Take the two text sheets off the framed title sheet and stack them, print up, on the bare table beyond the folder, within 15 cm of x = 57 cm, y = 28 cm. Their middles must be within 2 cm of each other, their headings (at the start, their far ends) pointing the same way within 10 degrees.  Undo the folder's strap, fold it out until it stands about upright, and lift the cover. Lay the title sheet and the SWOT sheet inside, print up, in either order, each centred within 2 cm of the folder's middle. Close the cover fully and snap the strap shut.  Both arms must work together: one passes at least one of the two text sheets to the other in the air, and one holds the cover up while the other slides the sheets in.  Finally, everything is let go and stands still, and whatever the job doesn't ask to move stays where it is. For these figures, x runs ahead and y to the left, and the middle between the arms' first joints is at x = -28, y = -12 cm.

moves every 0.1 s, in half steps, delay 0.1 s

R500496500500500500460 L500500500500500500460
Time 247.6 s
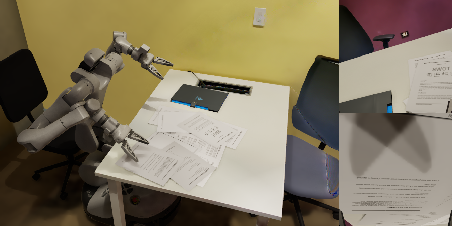C535 R465779565578559479534489594119e334760557 L496733696586537465453527416119e390741781

R500490500500500500460 L500500500500500500460
R500488500500500500460e488468487 L500500500500500500467
R500490498500500500460e484462489 L500500500500500500491e467488491
R498500502500500502460 Le457486490
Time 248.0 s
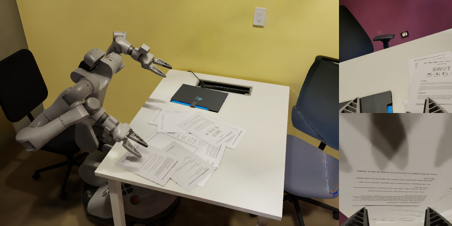C535 R465776565578559479534489594053e334758555 L496733696586537464453528416068e390740781

R500496500500500500478 L500506502
R500492500500500500493
R500494502e489468492
R500494500e485464493 Le456486487
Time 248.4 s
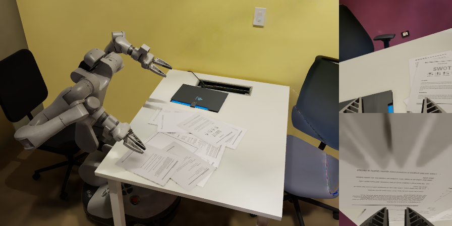C535 R465775565578558479534489594018e333754554 L496733696586537465453527416065e386739780

R498504502 Le452484484
R498500500 L500508502
R500494498
R500494500e493478496
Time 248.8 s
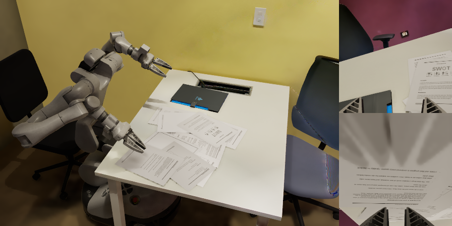C535 R465774565578559478534490594018e331750553 L496733696586537465453527416065e381737779

R500496500e491474496
R498502502 Le472490488
R500496498 Le474490489
R502494498
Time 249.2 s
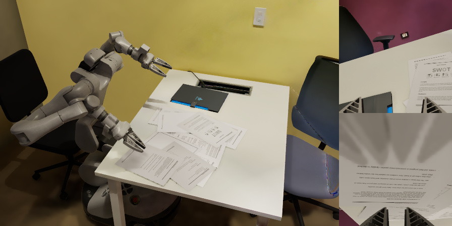C535 R465773565578559479534490594018e330747553 L496733696586537464453527416065e379736778

R500496500
Re492480498
Re492482498
R498504502
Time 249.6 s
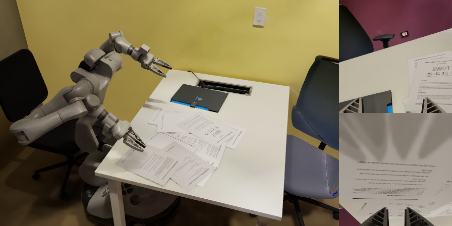C535 R465772565578559479534489594018e330745552 L496733696586537465453527416065e378736778

hold
hold
hold
hold
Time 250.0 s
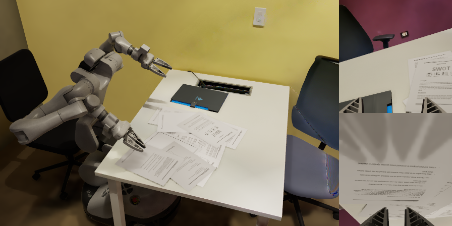C535 R465773565578559478534489593018e330745552 L496733696586537464453527416065e378736778

hold
hold
hold
R499502494502500502500e500496498
R496512481503502507500e503490494
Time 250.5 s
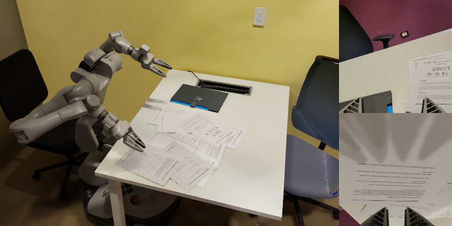C535 R465773565578559479534489594018e330744552 L496733696586537464453527416065e378736778

R487530465506504513500e504480491
R479540449510504520500e507470487
R475546442515506525500e514462480
R473546440517506528500e519458477
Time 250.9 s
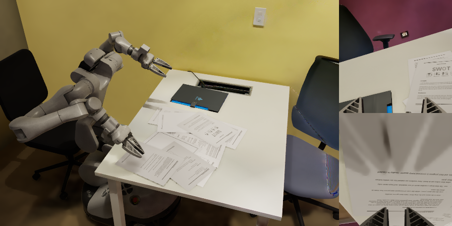C535 R462778556571567480538488592018e331740550 L496733696586537464453527416065e378736778

R470542443519506526500e523458478
R471536449524506525500e525460478
R476530457526504523500e531462478
R482522468527502520500e535466478
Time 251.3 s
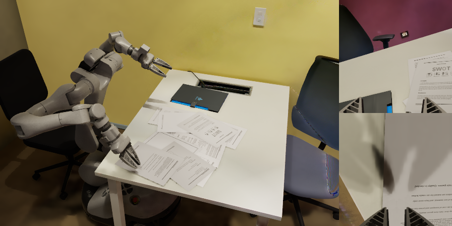C535 R457784544558581488544482588018e335732546 L496733696586537464453527416065e378736778

R488514479528502516500e534472480
R493508486528504514500e536478483
R497504493525502509500e533482486
R499502496521502506500e527488489
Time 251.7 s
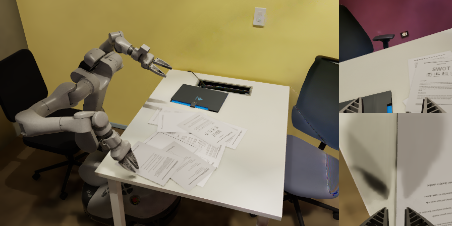C535 R456785540550587502548470582018e342726542 L496733696586537464453527416065e378736778

R500500500517502505500e522492492
R500500500509500504500e515496495
R498504502e506498499
hold
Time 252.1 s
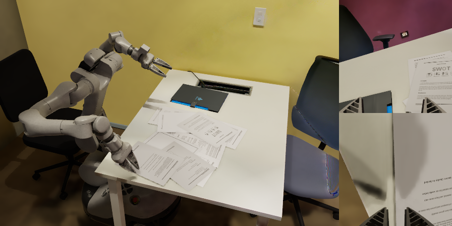C535 R456785539548587510550464579018e346725540 L496733696586537464453527416065e378736778

hold
hold
hold
R503506505
R506512509500498498500
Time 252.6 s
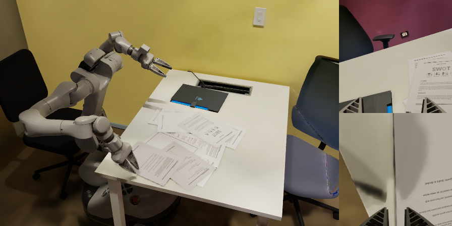C535 R456785539547587510549464579018e346725540 L496733696586537464453527416065e378736778

R507516507
R507512504500498500500e511520498
R508512502e513522496
R518494502
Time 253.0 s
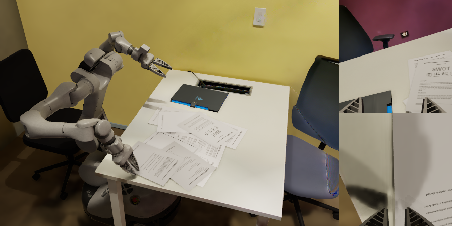C535 R457790541546588512549463579018e347727540 L496733696586537464453527416065e378736778

R510502502
R504510501
R500510498
R500508498
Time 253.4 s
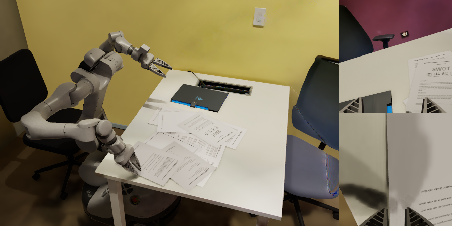C535 R458790542547587513548463580018e348728540 L496733696586537464453527416065e378736778

R501508496
R501508496e502512500
R501508496e502512500
R509494498
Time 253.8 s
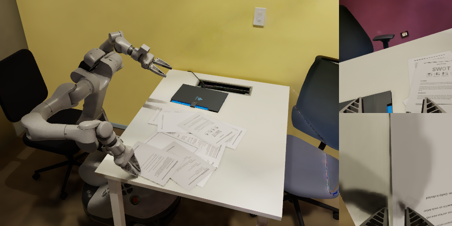C535 R458792542547588512548463579018e348729540 L496733696586537464453527416065e378736778

R506498503
R504502503
R504502503
R504502503
